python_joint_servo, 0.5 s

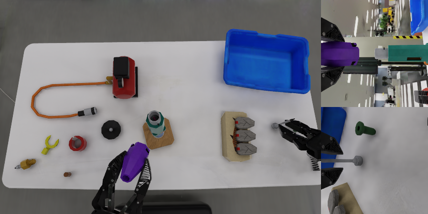R joints -73 -82 117 -87 108 5 -16, 446 -441 65, 60 37 -71, -52 86 0, 25. L joints 108 121 56 -156 -145 8 -86, 322 57 365, 94 -33 0, 33 94 0, 44. Camera 302 -1 849, 27 1 -96, 0 -100 -1
right.servo_j([-1.273, -1.427, 2.036, -1.511, 1.878, 0.094, -0.271])
right.gripper.move(0.025)
left.servo_j([1.889, 2.106, 0.983, -2.719, -2.532, 0.135, -1.504])
left.gripper.move(0.044)

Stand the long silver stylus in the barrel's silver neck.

right.servo_j([-1.254, -1.380, 2.040, -1.470, 1.859, 0.114, -0.261])
right.gripper.move(0.021)
left.gripper.move(0.033)
